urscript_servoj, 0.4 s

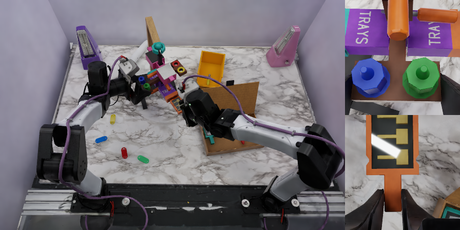R joints 51 88 59 -9 17 11, 296 -2 130, 69 40 -60, 52 -85 2, 14. L joints -3 87 50 15 51 16, 393 160 172, 53 -81 -26, -83 -55 1, 71. Camera -175 60 936, 50 -1 -87, 0 -100 1
servoj([0.8933, 1.5387, 1.0268, -0.1565, 0.3042, 0.1881]) # right
rq_move(213) # right
servoj([-0.0507, 1.5128, 0.8799, 0.2584, 0.8932, 0.2864]) # left
rq_move(41) # left

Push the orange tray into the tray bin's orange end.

servoj([0.8926, 1.5426, 1.0235, -0.1528, 0.2950, 0.1859]) # right
rq_move(253) # right
rq_move(80) # left
